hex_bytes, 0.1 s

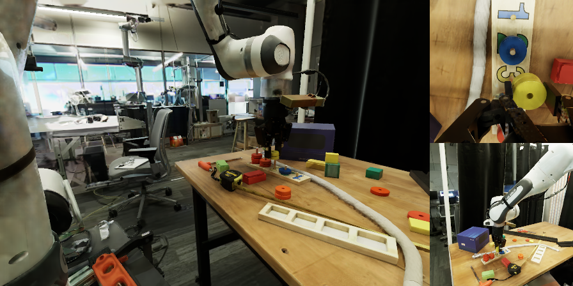R 172 178 625, -1 100 1, -84 0 -55, 36. Camera 246, -1 22 98, 100 3 0

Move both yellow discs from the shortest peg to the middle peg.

800800800800800800FFF
